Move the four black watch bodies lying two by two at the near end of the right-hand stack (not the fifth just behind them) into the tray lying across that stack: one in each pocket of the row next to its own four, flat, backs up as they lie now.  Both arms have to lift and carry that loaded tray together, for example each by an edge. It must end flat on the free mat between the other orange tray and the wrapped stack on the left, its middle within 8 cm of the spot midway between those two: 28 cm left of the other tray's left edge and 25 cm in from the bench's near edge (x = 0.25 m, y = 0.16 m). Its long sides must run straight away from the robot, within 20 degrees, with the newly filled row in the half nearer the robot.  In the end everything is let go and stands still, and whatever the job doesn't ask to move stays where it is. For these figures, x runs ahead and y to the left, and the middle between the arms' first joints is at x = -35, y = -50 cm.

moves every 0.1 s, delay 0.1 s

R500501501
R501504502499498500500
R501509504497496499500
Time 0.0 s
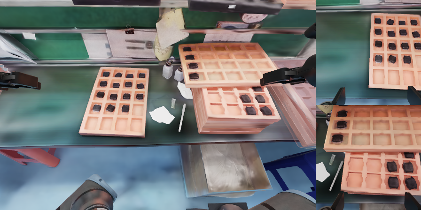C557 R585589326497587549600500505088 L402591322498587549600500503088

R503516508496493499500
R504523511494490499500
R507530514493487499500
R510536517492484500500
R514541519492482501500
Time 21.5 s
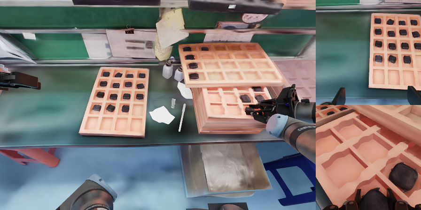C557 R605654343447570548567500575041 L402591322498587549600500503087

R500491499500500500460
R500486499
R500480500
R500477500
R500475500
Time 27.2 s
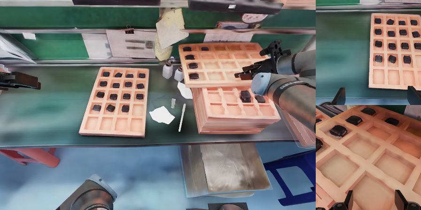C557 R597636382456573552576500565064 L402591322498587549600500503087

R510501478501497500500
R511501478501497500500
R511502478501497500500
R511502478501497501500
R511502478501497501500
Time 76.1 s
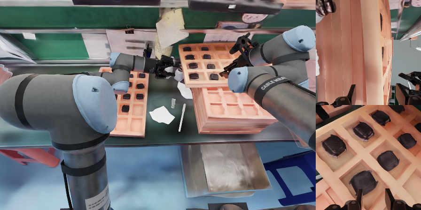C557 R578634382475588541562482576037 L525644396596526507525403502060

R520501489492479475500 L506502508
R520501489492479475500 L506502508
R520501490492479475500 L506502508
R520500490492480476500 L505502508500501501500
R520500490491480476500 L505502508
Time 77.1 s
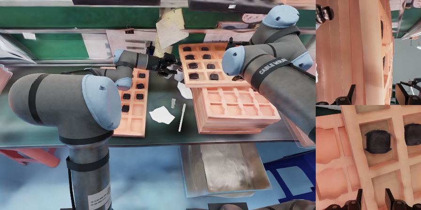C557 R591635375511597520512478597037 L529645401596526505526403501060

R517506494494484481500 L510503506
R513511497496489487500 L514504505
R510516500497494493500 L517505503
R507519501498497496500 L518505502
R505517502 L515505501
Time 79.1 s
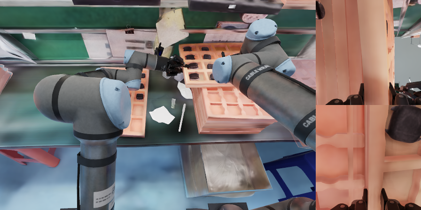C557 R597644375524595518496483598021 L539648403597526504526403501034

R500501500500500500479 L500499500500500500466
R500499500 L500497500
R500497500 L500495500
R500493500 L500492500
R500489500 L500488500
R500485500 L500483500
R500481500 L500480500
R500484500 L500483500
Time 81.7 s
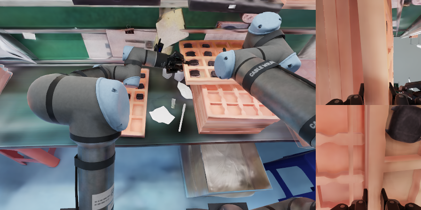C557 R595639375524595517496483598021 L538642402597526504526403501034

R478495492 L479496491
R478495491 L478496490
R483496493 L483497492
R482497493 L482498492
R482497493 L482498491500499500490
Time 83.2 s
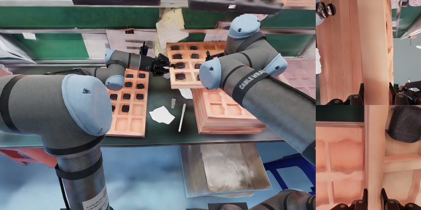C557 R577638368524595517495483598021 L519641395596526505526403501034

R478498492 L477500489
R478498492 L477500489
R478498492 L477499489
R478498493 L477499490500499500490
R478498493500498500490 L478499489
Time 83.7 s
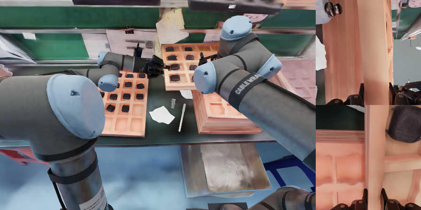C557 R570638366524596518493483598021 L512641392596526507526403502034

R479498493 L478499489500498500490
R479498493 L478500489
R479499493 L478500489
R478499492500498500490 L477500489
R478499492 L477500489500498500490
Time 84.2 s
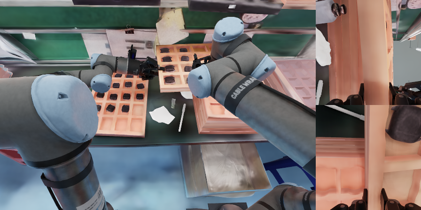C557 R564638364523596518492484598021 L505641389596526508526403502034

R478498492 L477500489
R480498493 L479500490
R480498493500498500490 L479500490
R480498494 L479500489500498500490
R480499494 L479500489
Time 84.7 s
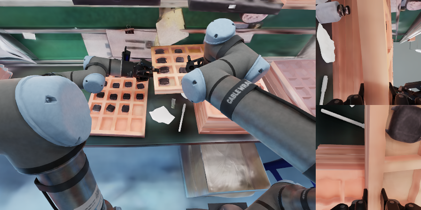C557 R557638362523596518490484598021 L498641386596526510526403502034

R479499493500498500490 L478500489
R479499493 L478500489499498500490
R479498493500498500490 L478500489
R479498493 L478500488
R479498493500498500490 L478500488499498500490
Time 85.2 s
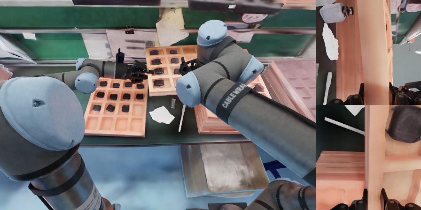C557 R551638360523596519489484598021 L492641383596526511525403503034

R479498494501498500490 L477500488
R479498494501497500490 L477500489500498500490
R479498494 L477500489
R479498494 L477500489500498500490
R479498494500498500490 L477500489
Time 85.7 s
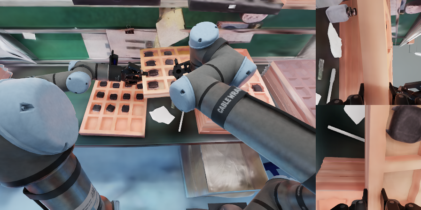C557 R545638359522595520486483598021 L485641380596525513525403503034

R479498494 L477501488500498501490
R479498494500498500490 L477501488500497501490
R479498495 L478501489
R479499495500497500490 L478501489
R479498495 L478501489499498500490
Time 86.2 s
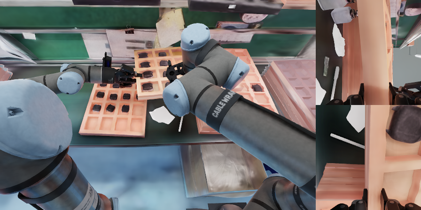C557 R539638357522596520484483597021 L478641378595526516526403503034

R479498496 L477501489
R479498496500497500490 L477501488499498500490
R479498496 L477501488
R479499495 L477501488500497500490
R479499495500498500490 L477501488
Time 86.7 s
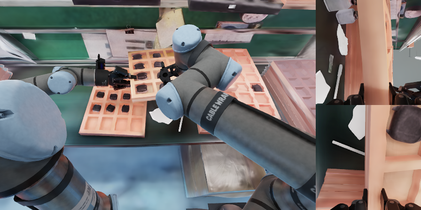C557 R532638355521596520482483597021 L471641375595526518525403504034

R480499496 L478500489
R480498496500497500490 L478500489500497500490
R480498496500497500490 L479500489499497500490
R480498496500496500490 L478501488499497500490
R480499496500496500490 L478501488499497500490
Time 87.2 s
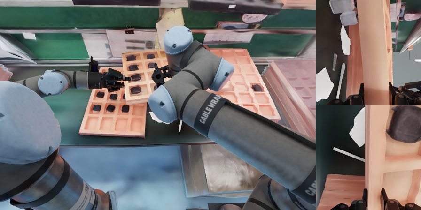C557 R526638354521596521479483596021 L465641372594526520525403505034

R479499496500496500490 L478501487499497500490
R479499496500497500490 L478501487500497500490
R479499496500497500490 L478501487500496500490
R481499496 L479500488500497500490
R481499497500497500490 L480501488500496500490
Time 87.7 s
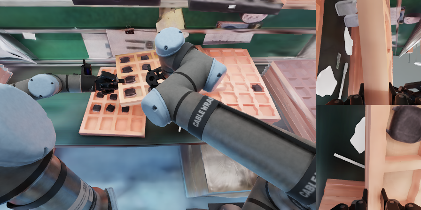C557 R520638353520596522476483596021 L458641368594526524525403506034

R481499497500496500490 L480501488500496500490
R481499497500496500490 L479501487499496500490
R480499497500496500490 L479501487499496500490
R480499497500496500490 L478501487499496500490
R480499498500496500490 L478501486500496500490
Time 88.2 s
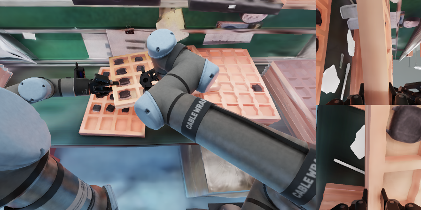C557 R514639352519596522472484595021 L452641365593526528525403507034

R480499498500495500490 L478501486500496500490
R480499498501495500490 L479501487500496500490
R480499498501495500490 L479501486500496500490
R480499498501495500490 L479501486500496500490
R480499498500495500490 L479501486499495500490
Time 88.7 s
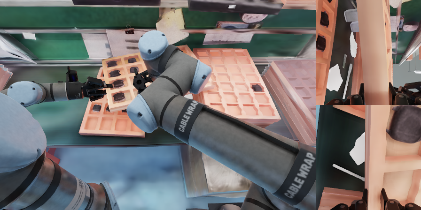C557 R508639351518596523468483593021 L445641362591525532524403508034

R480499499500495500490 L479501486499495500490
R480499499500495500490 L479501486499495500490
R480499499500495500490 L479501486500495500490
R480499498500495500490 L479501486500495500490
R480499498500496500490 L480501486500496500490
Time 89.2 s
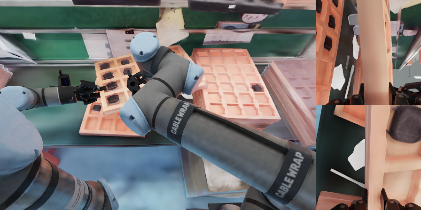C557 R502639351517596524463483591021 L439641358590526536524403509034

R480499499500495500490 L480501486500496500490
R480499499500495500490 L480501486500495500490
R479499499500495500490 L479502486499495500490
R479499499500495500490 L479502486499495500490
R479500499500495500490 L479502486499495500490
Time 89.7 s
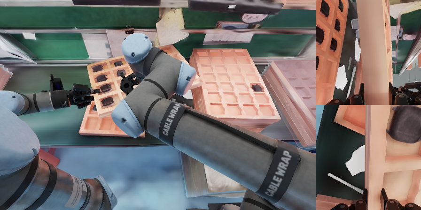C557 R496639350516596525459484590021 L433642354588526541523403511034

R479499500501495500490 L479502486500495500490
R479499500501495500490 L479502486500495500490
R480499500501495500490 L480502487500495500490
R480500500501495500490 L481503487500495500490
R480501501500494500490 L481504487500495500490
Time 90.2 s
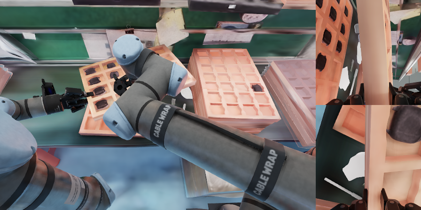C557 R490640350514596526454483587021 L426642350585526545523403512034

R479502501500494500490 L480505486500495500490
R479503501500494500490 L480505486500494500490
R478504501500494500490 L480506486499494500490
R478504501500494500490 L480506486499494500490
R478504501500494500490 L480506486499494500490
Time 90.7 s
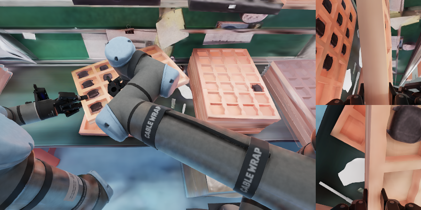C557 R484641350513596527449484584021 L420644347582526550522403513034

R480503501500495500490 L481505487500495500490
R479504501500494500490 L482506487500495500490
R479505501500494500490 L482507486500494500490
R479506502500494500490 L482508486500494500490
R478506502501493500490 L482509486500494500490
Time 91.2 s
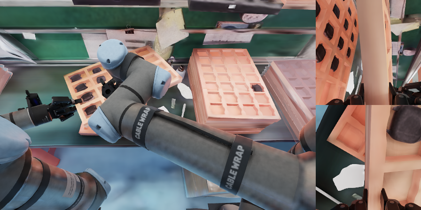C557 R477643350511596527444484581021 L414645343579526555521403515034

R478507502501493500490 L481509486500494500490
R478507503501493500490 L481509486500494500490
R478507503500493500490 L481509486500493500490
R479506503500494500490 L483508487500494500490
R479506503500494500490 L483509487500494500490
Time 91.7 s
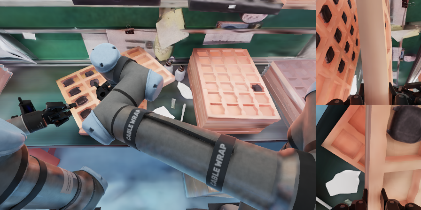C557 R471645351509595528438483577021 L408648339575526561520403516034

R479507503500494500490 L483509487500494500490
R478507503500493500490 L483509487499493500490
R478507504500493500490 L483510487499493500490
R477507504500493500490 L483510487499493500490
R477507504500493500490 L483510487500493500490
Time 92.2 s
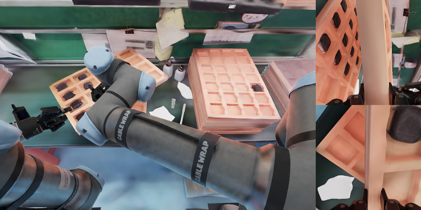C557 R465648352508596528433484572021 L403651336571526566519403517034

R477507504501493500490 L483510487500493500490
R477507504501493500490 L483509487500493500490
R478507504501493500490 L484509487500493500490
R478507505500493500490 L485510488500493500490
R478508505500492500490 L485510488500493500490
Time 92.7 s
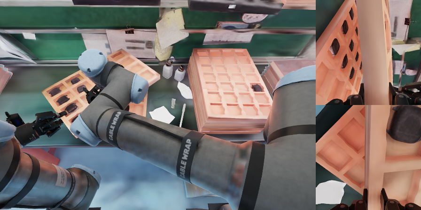C557 R458651353506595529428484567021 L398653332566526571518403519034

R477508506500492500490 L485511488500493500490
R477508506500492501490 L485511488500493500490
R477508506500492501490 L485511488500492500490
R477508505500492500490 L486511488500492500490
R478508505501493500490 L486511489500493500490
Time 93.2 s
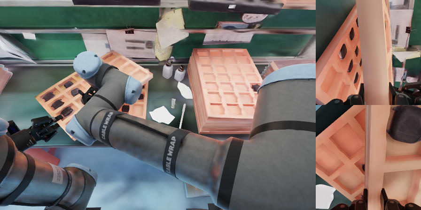C557 R451654354503596529422484561021 L393656329560526576516403520034

R478508505501493500490 L486510489500493500490
R478508506501493500490 L486510490500493500490
R478508506501493500490 L487511490500493500490
R478508506500493500490 L487511490500493500490
R477508506500493500490 L487511491500493499490
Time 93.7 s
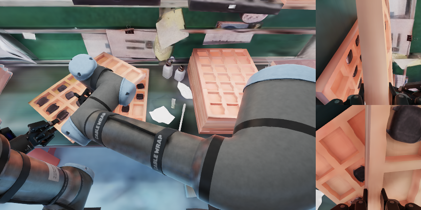C557 R445657356501595530418484555021 L388659326554526580515403521034

R477508506500493500490 L487511491500493499490
R477508506500493500490 L487511491500493499490
R479508506500493500490 L488510491500493500490
R479508506500493500490 L488510492499493500490
R478507506500493501490 L488510492499493500490
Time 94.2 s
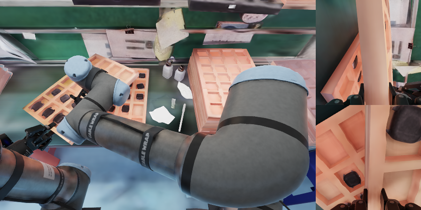C557 R438660357499596530414484549021 L384662324548525584513403522034

R478507506500493501490 L487510492500494500490
R477507505501493501490 L487510492500494500490
R477507505501494500490 L487510492500494499490
R476507506501494500490 L487510492500493499490
R476507506501494500490 L487510493500493499490
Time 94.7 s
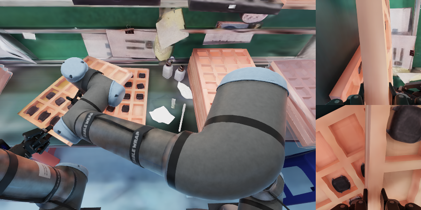C557 R432663359496595529411483543021 L380665321542526587512403523034

R478506506500494500490 L488509493500494499490
R478506505500494500490 L488508493500494500490
R478505505500494500490 L488508493500494500490
R477505504500494500490 L487508493500494500490
R477505504500494500490 L487508493500494500490
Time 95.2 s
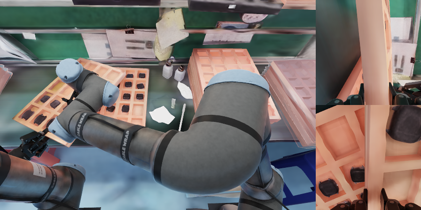C557 R425665360495595529409484537021 L376668319536525590510403523034

R476505504500494500490 L486508493500494499490
R476505504500494500490 L487508493500494499490
R476505504501494500490 L487508493500494499490
R478505504501494500490 L488507494500494499490
R478504504501494500490 L488507494500494500490
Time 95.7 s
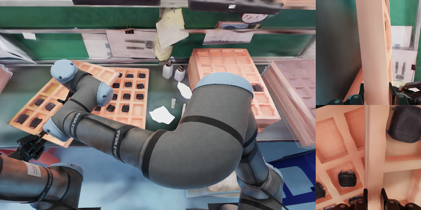C557 R418667361493595529406484531021 L372670317530525592508403524034

R477504504500494500490 L487507494500494500490
R476504504500494500490 L487507494500494500490
R476504504500494500490 L486507494500494500490
R476504504500494500490 L487507494500494500490
R476504504500494500490 L487507494500494499490
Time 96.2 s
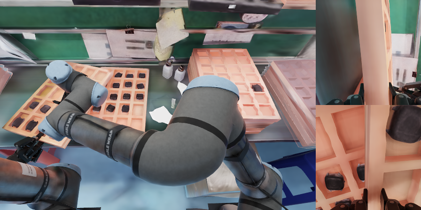C557 R411669362491595529405484525021 L368672316525525594507403524034

R476504503500494500490 L487507494500494499490
R478504503500495500490 L488506494500495499490
R478504503501495500490 L488506494500495499490
R478504503501495500490 L488507495500495500490
R477505503501495500490 L487507495500495500490
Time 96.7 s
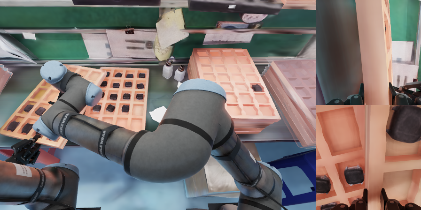C557 R404671363489595528403484520021 L363674314519525595505403524034

R477505503500495500490 L487508495500495500490
R476505503500495500490 L486508495500495500490
R476505503500495500490 L486508495500495499490
R476505503500495500490 L486508495500495499490
R477504503500495500490 L488507495500495499490
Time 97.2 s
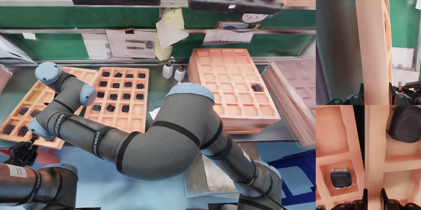C557 R397673364488595528402484515021 L359676313514525596504403525034

R478505503500495500490 L488508496500495499490
R478506503500495500490 L488508496500495500490
R478506503500495500490 L487509496500496500490
R477507503500496500490 L486509496500496500490
R477507503500496500490 L486510496500496500490
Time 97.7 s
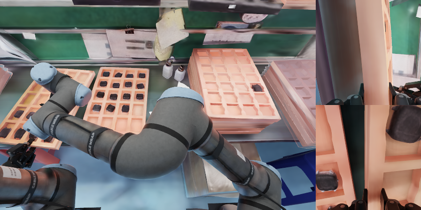C557 R390675364487595527402484509021 L355678312509525596503403525034

R477507503501496500490 L486510496500496500490
R478508502501496500490 L486511496500496499490
R479509502501496500490 L486512497500496499490
R480510502500496500490 L487513497500496499490
R481510502500497500490 L487513497500496500490
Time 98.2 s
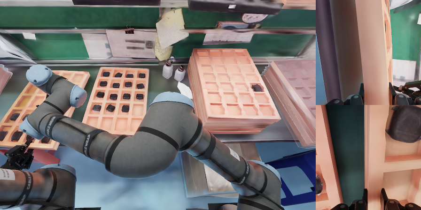C557 R384678365486595527401484505021 L351681311505525597502403525034

R483509502 L489511498
R485509502500498500490 L490510498
R487508502 L492510498
R488508502500498500490 L492510498500498499490
R488507501 L492510498
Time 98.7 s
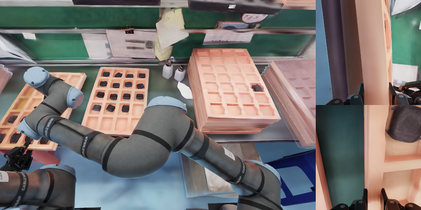C557 R379682365485595526401484503021 L347685310503525597501403525034

R489507501500498500490 L493509498
R491505501 L494508499
R493504501 L495507499
R494504501 L495506499500499500490
R496504501 L497506499
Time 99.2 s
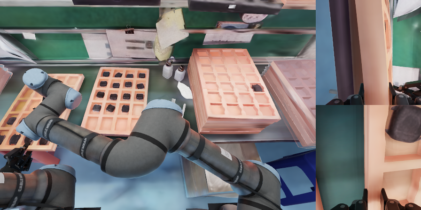C557 R376684365485595526401484501021 L345687310502525597501403525034

R497505501 L498507499
R498505501 L499507500
R499505501 L500507500
R499504501 L500507500
R500504501 L500506500
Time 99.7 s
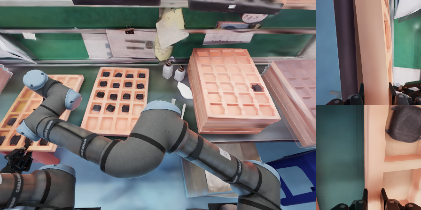C557 R375686365485595525401484501021 L345689310501525597501403525034

R500503501 L501506500
R500503501 L501505500
R500503501 L501505500
R500504501 L501505500
R500504501 L501505500
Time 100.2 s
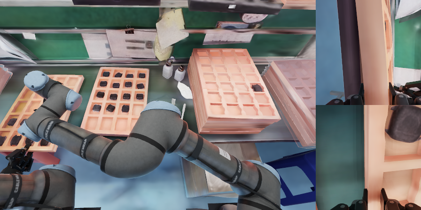C557 R375687365484595526401484501021 L345690310501525597501403525034

R500504501 L501505500
R500504501 L501505500
R501504501 L501504500
R501504501 L501504500
R501504501 L501504500
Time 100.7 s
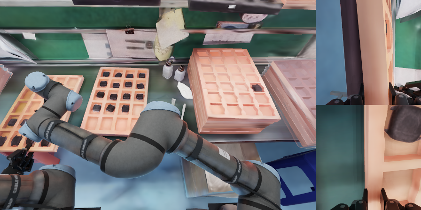C557 R375688365484595526401483501021 L345691310501525597501403525034

R501504501 L501504500
R501503501 L501504500
R501503501 L501503500
R501502501 L501502500
R501502501
